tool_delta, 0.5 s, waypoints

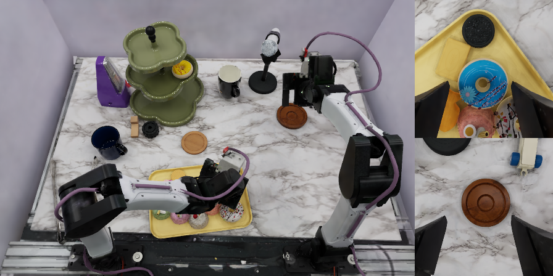R 297 821 640, -3 70 71, 100 0 5, 86. L 51 914 371, 35 68 64, 87 1 -49, 83. Camera 955, 0 86 51, 100 0 0

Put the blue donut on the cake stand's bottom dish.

R500500500500500500500 L498503507500502498501
